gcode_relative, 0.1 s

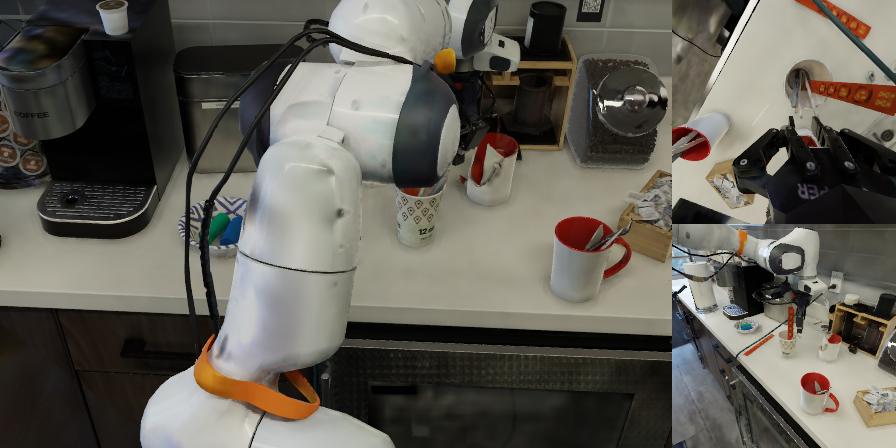R 680 -181 164, 1 1 -100, 77 64 1, 33. Camera -465 -130 901, 78 10 -62, 11 -99 -2

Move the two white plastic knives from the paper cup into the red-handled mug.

G91 G1 X0.0 Y0.0 Z0.0 A0.0 B0.0 C0.0 S31.8
